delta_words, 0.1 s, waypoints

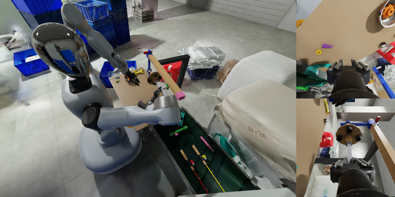R 102 686 700, 42 -1 91, -1 -100 0, 18. L -87 742 815, 54 84 6, 11 -14 98, 32. Camera 1304, 0 76 65, 100 0 0

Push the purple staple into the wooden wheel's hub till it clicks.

R right 0 tipaway 0 close 18 L left 5 down 10 near 15 tipaway 2 cw 8 tipleft 2 close 1
